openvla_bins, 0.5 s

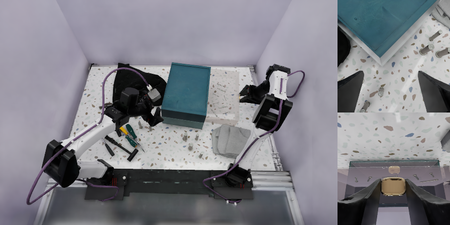R 391 -76 1029, -34 41 84, -18 85 -49, 39. L -57 0 923, 75 -12 65, 54 67 -51, 86. Camera 979, -1 -50 -87

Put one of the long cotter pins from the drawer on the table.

128 128 128 130 128 128 167 128 128 128 128 128 128 255
